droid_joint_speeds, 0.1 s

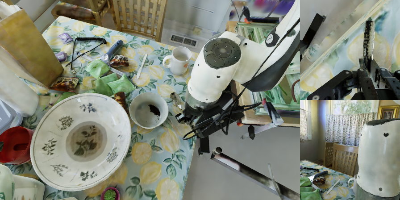R joints 10 24 27 -140 -21 161 113, 357 320 44, -5 7 -100, 86 51 0, 15. Camera 498 535 621, 2 -45 -89, -100 -7 1

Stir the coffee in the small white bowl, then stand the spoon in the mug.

[-1.14, -0.24, 0.93, 0.13, 1.42, -0.61, -1.55, 1.00]
